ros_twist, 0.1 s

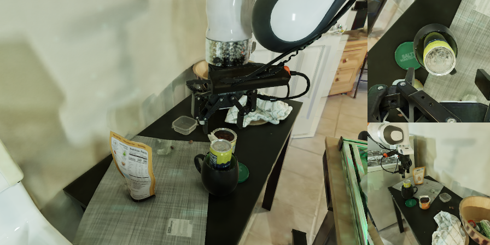R 420 123 211, 0 0 -100, 81 58 0, 82. Camera 297 578 537, 37 -75 -55, -91 -42 -4

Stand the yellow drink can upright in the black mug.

twist: {linear: {x: -0.003, y: 0.000, z: 0.004}, angular: {x: 0.00, y: 0.00, z: 0.00}}
gripper: {position: 0.082}
